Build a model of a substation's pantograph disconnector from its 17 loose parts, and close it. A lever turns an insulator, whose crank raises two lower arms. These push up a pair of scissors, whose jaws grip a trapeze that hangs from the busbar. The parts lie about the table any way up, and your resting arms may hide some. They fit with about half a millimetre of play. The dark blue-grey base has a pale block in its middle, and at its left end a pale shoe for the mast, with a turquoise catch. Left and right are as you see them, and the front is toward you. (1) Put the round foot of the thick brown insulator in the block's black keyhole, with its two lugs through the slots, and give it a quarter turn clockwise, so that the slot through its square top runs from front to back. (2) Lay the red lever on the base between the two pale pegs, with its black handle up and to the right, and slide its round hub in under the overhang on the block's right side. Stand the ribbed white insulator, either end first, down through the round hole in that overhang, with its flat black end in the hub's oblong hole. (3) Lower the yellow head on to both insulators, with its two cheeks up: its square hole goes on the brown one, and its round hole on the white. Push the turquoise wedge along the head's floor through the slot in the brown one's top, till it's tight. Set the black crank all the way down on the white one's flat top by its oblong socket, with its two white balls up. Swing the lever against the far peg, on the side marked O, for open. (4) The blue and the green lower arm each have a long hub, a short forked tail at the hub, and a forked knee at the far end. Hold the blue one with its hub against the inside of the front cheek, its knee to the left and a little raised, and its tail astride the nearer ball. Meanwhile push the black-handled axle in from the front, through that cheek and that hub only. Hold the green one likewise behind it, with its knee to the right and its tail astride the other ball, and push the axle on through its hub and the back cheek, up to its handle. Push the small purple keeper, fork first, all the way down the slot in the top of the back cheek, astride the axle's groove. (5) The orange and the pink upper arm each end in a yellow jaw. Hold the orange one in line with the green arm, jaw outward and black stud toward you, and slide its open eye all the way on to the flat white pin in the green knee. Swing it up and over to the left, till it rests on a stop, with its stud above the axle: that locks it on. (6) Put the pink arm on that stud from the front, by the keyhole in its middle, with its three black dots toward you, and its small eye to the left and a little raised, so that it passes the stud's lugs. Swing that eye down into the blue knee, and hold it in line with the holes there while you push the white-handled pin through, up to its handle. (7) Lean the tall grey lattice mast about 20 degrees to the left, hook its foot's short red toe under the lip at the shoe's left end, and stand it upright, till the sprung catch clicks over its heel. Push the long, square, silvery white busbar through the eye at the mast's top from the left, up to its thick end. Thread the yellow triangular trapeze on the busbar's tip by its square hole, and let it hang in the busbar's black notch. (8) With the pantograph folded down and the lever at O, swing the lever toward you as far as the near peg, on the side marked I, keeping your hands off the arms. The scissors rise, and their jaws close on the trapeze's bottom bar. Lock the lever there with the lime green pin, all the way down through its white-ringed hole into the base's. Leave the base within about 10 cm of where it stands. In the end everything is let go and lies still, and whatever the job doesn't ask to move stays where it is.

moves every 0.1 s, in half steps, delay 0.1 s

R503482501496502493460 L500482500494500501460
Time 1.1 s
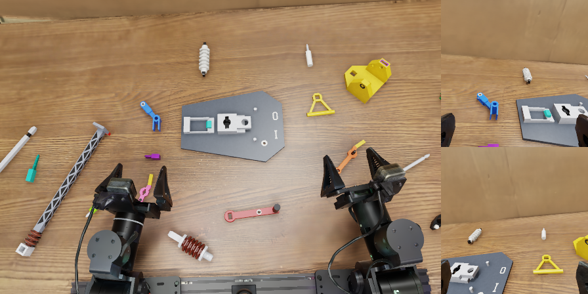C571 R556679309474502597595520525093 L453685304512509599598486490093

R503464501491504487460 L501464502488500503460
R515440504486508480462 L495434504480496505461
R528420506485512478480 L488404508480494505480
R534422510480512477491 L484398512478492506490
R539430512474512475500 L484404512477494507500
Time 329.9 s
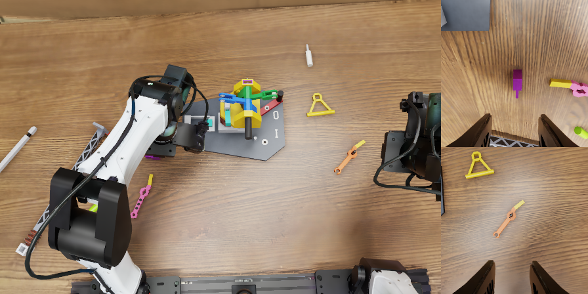C571 R575672309504589544600501490028 L456709322475597500500500400037

hold
hold
hold
hold
L494520496498502501500
L487540491497504504500
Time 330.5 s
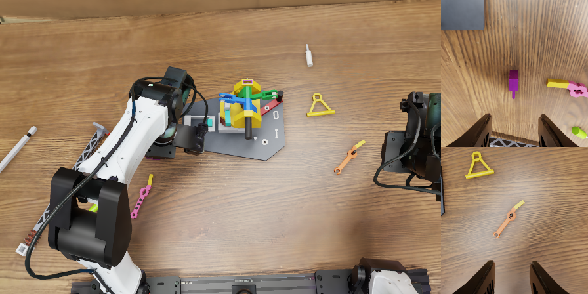C571 R575672309504589544600501490028 L455710321474597499500499400037

L484554495
L484554499
L486548503
L487530502
L490524503
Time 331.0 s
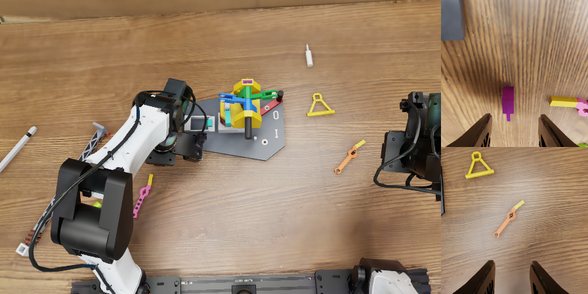C571 R575672309504589544600501490028 L453719320473596499499498400037

L491522504502502499500
L490524503
L491520500
L491518504
L492520506
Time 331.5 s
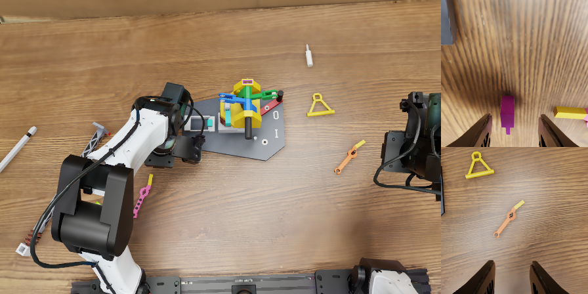C571 R575672309504589544600501490028 L452723320473596500500500400037

L492522506
L493520504
L495512503
L495506503
L495504503
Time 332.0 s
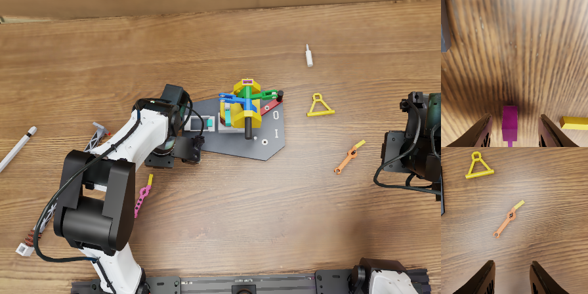C571 R575672309504589544600501490028 L452726321473596499500499400037

L495504504
L497504504
L496504502
hold
hold
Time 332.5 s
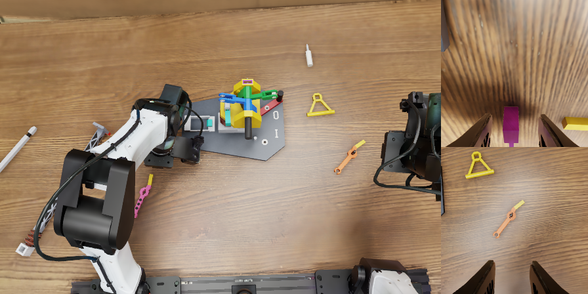C571 R575672309504589544600501490028 L451726321473596499499499400037

hold
hold
hold
L500500500502500499464
L500500500502500499464
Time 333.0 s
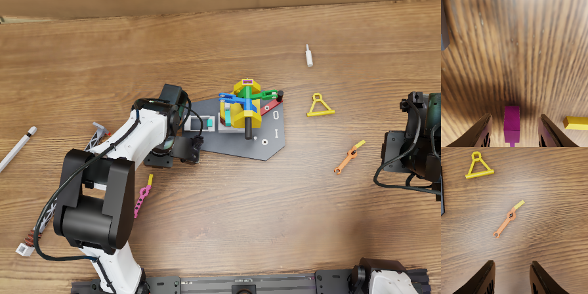C571 R575672309504589544600501490028 L451727321473596500498499400014

L502500499500500500487
L501500497500500500490
L502500499500500500490
L501500497500500500491
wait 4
R482482500506502513500 L504472503502500499491
R467466501511502523500 L505444506503500496491
R440472500515502531500 L513416514506500486491
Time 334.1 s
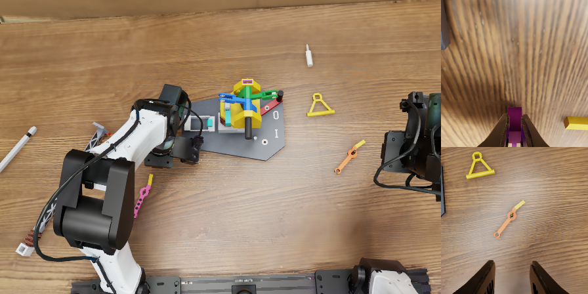C571 R574671309501589546599503490028 L450726319472596496498495400011

R419484504515500535500 L525392537514500473491
R431494505510500530500 L526404545517500472491
R431512505505500529500 L534408546515500468491
R423518515509498527500 L543410537511502463491
R422518514508496525500 L544408541512500461491
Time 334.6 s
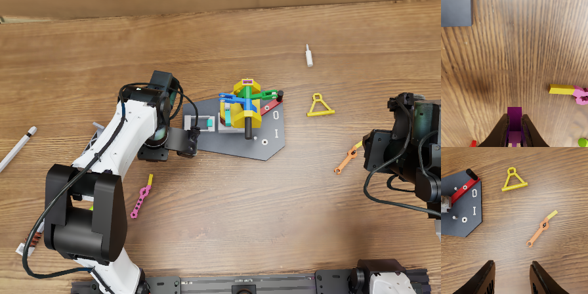C571 R563669311488583555598518495028 L452714321482598497499496400010

R423520515508498525500 L550406542514500460491
R424520522510498524500 L555406540511502459491
R422522523511498523500 L557406539511502459491
R426526523509500522500 L558414541511502459491
R428530526508500521500 L556422537507500459491
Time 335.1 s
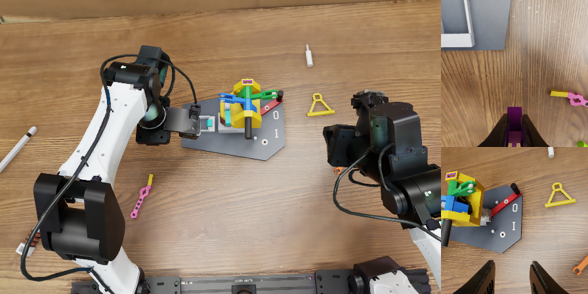C571 R543672318470571564594534507028 L460698327504600499499499400010

R432534529508500521500 L557428534505500460491
R454536520500504513500 L545448529504502467491
R455540522500502513500 L550448529504502467491
R444534532506502517500 L553442530502502463491
R435538536509500518500 L558434536505500460491
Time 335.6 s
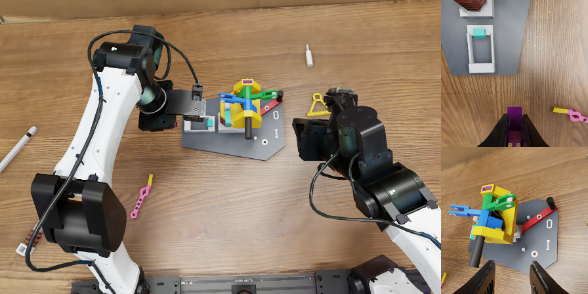C571 R531674324459559569588545514028 L467690330520598499500499400010

R442546533506500517500 L568428538506500453491
R451544531503500516500 L575424539504500449491
R469538519499500512500 L564436531502500454491
R485528510496502506500 L569438531501500453491
R493516504 L576436532500500451491
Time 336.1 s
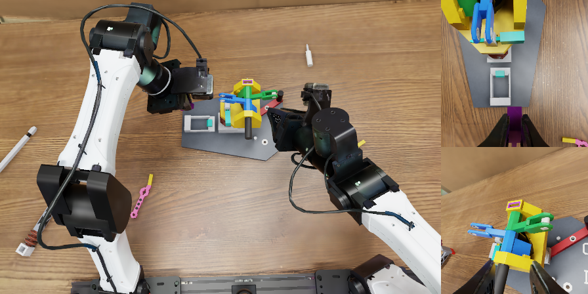C571 R521678331451547574582553521028 L478681337544590499499500400010

R494512501496500502500 L565442528501500457491
R494512501 L569442526500500455491
R494514501 L574440528500500449491
R494514501 L581438534499500443491
R494514501 L587440533498500441491
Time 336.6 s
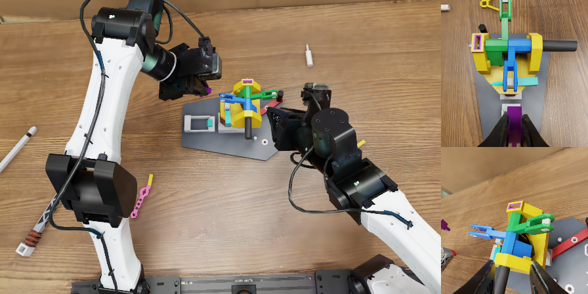C571 R521678331451546574582554521028 L487675343562579500500499400010

R496514500 L587446533499500438491
R495510498 L588450526494502438491
R497506499 L582462518490504438491
R497506499 L577478511485504438491
R500504500 L565496506483504442491
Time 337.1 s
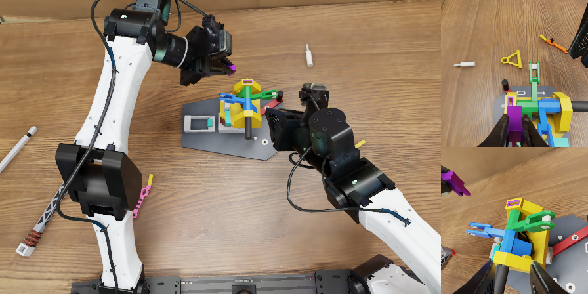C571 R520679331451547573582554520028 L500670352584554505502506400011

L553500494481506447491
L539486483482508458491
R500494500503502501500 L526476476483508470491
R501490502 L519472480492508479491
R501484502 L514474484497506484491
